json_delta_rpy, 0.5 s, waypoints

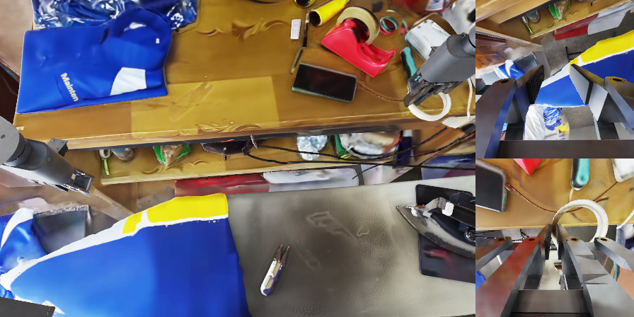R 650 -304 61, 6 0 -100, -1 -100 0, 9. L 490 390 62, 0 1 -100, -25 -97 0, 41. Camera 311 96 685, 34 -3 -94, -5 -100 1

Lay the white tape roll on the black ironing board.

{"right": {"position": {"x": -154.4, "y": 114.0, "z": -32.9}, "rotation": {"roll": 0.0, "pitch": -0.2, "yaw": 0.0}, "grip": 0.00}, "left": {"position": {"x": 0.0, "y": 0.1, "z": 0.0}, "grip": 0.56}}
